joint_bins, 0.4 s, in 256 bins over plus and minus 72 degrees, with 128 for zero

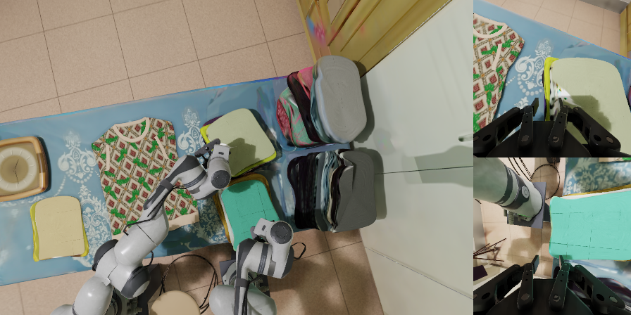R joints -24 -41 -10 -165 -17 112 -121, 191 -481 224, -24 -2 -97, 96 12 -24, 50. L joints -40 60 -16 -53 39 120 -89, 611 -278 142, 41 5 -91, 37 -92 11, 49. Camera 448 -352 1437, 10 -2 -100, -16 -99 0

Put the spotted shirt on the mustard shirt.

128 128 128 128 128 128 128 143 127 132 127 134 129 126 126 143
